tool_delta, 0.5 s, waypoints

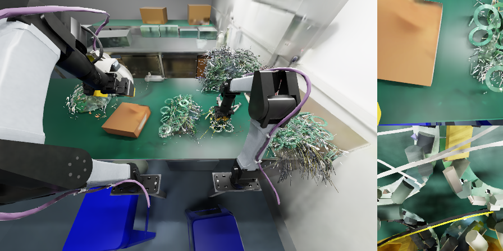R 210 516 446, 0 100 2, 100 0 2, 29. L -275 255 348, 2 90 44, 100 -1 -1, 93. Camera 552, 1 80 61, 100 -1 0

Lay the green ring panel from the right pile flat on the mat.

R497497530500497500495 L500500500
